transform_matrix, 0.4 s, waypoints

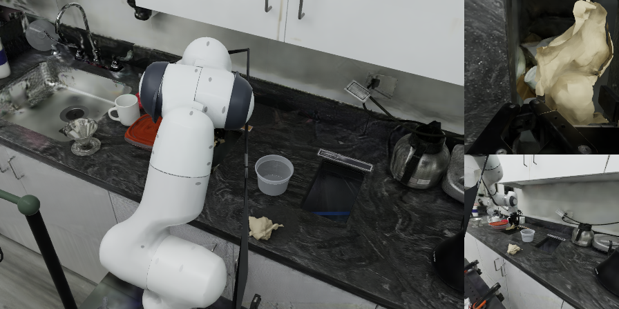R 596 242 30, -3 3 -100, 0 100 3, 62. Camera -344 -322 986, 65 33 -68, 46 -89 0
matrix: -1.000 0.003 -0.031 0.596 0.002 1.000 0.028 0.242 0.031 0.028 -0.999 0.030; gripper: 0.062

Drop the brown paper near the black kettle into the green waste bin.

matrix: -1.000 -0.005 -0.003 0.600 -0.005 1.000 -0.003 0.243 0.003 -0.003 -1.000 0.023; gripper: 0.024
